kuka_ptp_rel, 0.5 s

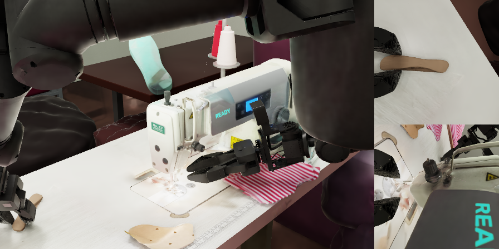R joints 17 -18 24 -96 -2 -6 18, 373 2 44, 68 68 -29, 71 -71 0, 33. L joints 102 128 56 -60 75 5 -26, 543 363 11, 39 -39 -84, -70 -71 0, 26. Camera -257 693 570, 63 -67 -39, -73 -68 0

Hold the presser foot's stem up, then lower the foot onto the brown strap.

R: PTP_REL {A1 0.10, A2 -0.09, A3 0.09, A4 -0.01, A5 -0.02, A6 -0.09, A7 -0.11}
R: GRIP(31.9)
L: PTP_REL {A1 -6.90, A2 -6.27, A3 -0.84, A4 -14.20, A5 -1.35, A6 6.04, A7 5.39}
L: GRIP(0.0)
